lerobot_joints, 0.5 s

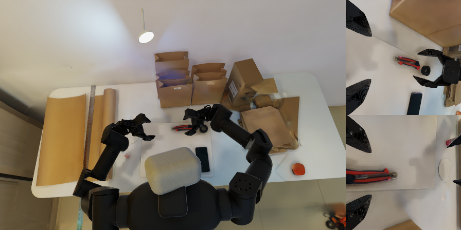R joints -51 -39 72 -79 -18 19 53, 466 -89 52, 0 57 -82, 100 0 0, 91. L joints -16 34 -25 -108 -8 42 -64, 444 102 114, 17 -64 -74, -97 -26 0, 92. Camera 19 -11 1317, 39 -1 -92, -6 -100 -2
{"right_j1.pos": -51.3, "right_j2.pos": -39.2, "right_j3.pos": 71.8, "right_j4.pos": -79.0, "right_j5.pos": -17.6, "right_j6.pos": 18.5, "right_j7.pos": 52.8, "right_grip.pos": 99, "left_j1.pos": -15.5, "left_j2.pos": 33.9, "left_j3.pos": -24.8, "left_j4.pos": -108.1, "left_j5.pos": -7.9, "left_j6.pos": 42.4, "left_j7.pos": -64.3, "left_grip.pos": 100}

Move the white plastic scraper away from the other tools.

{"right_j1.pos": -52.3, "right_j2.pos": -39.9, "right_j3.pos": 71.5, "right_j4.pos": -80.9, "right_j5.pos": -18.0, "right_j6.pos": 20.2, "right_j7.pos": 53.5, "right_grip.pos": 100, "left_j1.pos": -15.5, "left_j2.pos": 33.9, "left_j3.pos": -24.8, "left_j4.pos": -108.1, "left_j5.pos": -7.9, "left_j6.pos": 42.4, "left_j7.pos": -64.3, "left_grip.pos": 100}
